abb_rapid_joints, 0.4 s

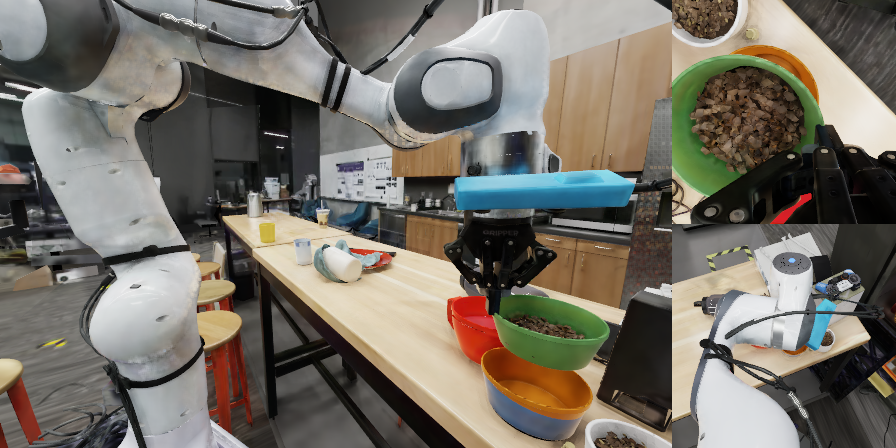R joints -38 -16 -26 -125 -6 113 -74, 448 198 150, 2 1 -100, -98 -22 -2, 3. Camera 440 -202 320, -50 85 -15, 87 50 -3
MoveAbsJ [-38.0,-15.6,-26.4,-124.8,-5.6,112.9,-74.5], vmax, fine, tool0;
g_MoveTo 2.8;

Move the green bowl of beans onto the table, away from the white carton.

MoveAbsJ [-38.1,-16.2,-26.0,-124.5,-6.2,110.8,-73.9], vmax, fine, tool0;
g_MoveTo 0.0;
